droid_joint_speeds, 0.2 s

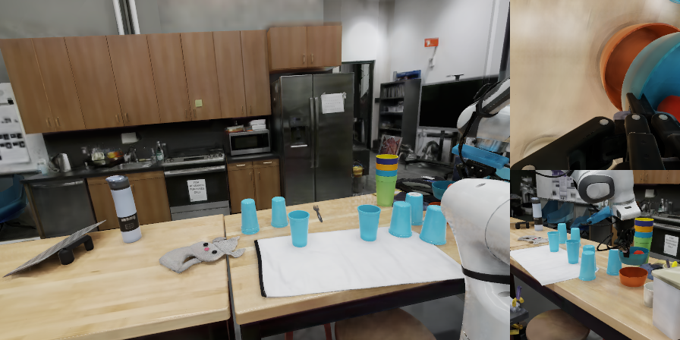R joints 71 -31 -121 -111 -17 135 36, 406 -500 140, 25 3 -97, 95 16 25, 3. Camera -204 439 494, 94 -24 -25, -27 -96 -9

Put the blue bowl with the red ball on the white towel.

[0.02, 0.00, -0.02, 0.01, 0.01, -0.01, -0.01, 1.00]
